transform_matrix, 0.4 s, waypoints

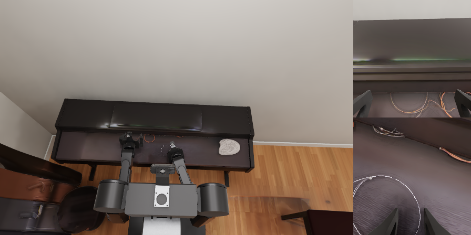R 383 -29 28, 69 21 -69, 34 -94 5, 30. L 443 235 120, 93 1 -38, 0 -100 -2, 99. Camera -119 -46 1363, 49 0 -87, 3 -100 2
right matrix: 0.638 0.340 0.691 0.383 0.271 -0.939 0.212 -0.029 0.721 0.052 -0.691 0.028; gripper: 0.030
left matrix: 0.377 -0.001 0.926 0.443 -0.015 -1.000 0.006 0.235 0.926 -0.016 -0.377 0.120; gripper: 0.099

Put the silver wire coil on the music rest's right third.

right matrix: 0.642 0.344 0.685 0.382 0.285 -0.937 0.203 -0.036 0.712 0.065 -0.699 0.012
left matrix: 0.377 0.000 0.926 0.443 -0.015 -1.000 0.006 0.236 0.926 -0.016 -0.377 0.120
